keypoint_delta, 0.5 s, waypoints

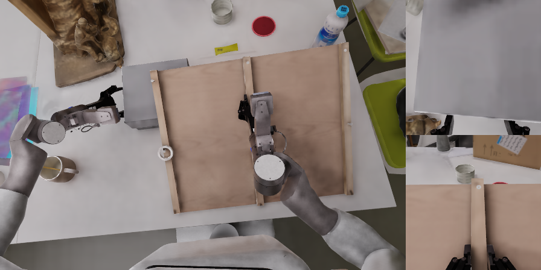R 74 695 291, -9 40 91, 100 1 10, 20. L -346 769 332, 49 67 56, 11 59 -80, 69. Camera 851, -9 96 25, 100 9 0

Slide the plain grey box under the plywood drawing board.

R500500500520500502480500498 L581516538541476481542471489
